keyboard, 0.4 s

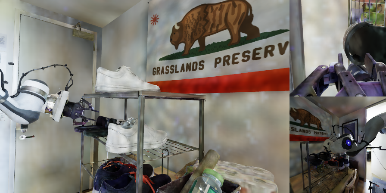R -251 90 824, 89 26 37, -22 97 -14, 41. Camera 605, 0 -2 100, 100 -3 0

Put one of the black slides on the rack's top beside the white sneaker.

> d50 f10 w22
